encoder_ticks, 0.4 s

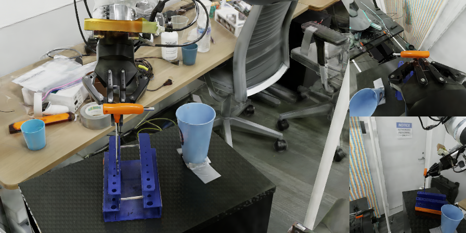R joints 0 41 -9 -80 32 77 22, 554 63 225, -55 53 -64, 64 77 8, 11. Camera 1 507 727, 55 -60 -58, -74 -67 0
2045,2513,1942,1143,2408,2927,2301,11

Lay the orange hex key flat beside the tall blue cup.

2039,2517,1948,1161,2404,2914,2311,0
